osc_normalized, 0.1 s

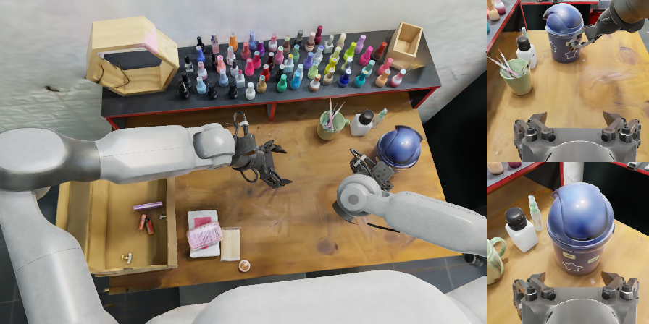R 392 -427 116, 42 -49 -77, -77 -64 -1, 89. L 409 -160 180, 2 -71 -71, -100 -3 0, 89. Camera 121 -1 1070, 33 -4 -94, -11 -99 0

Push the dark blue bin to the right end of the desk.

done
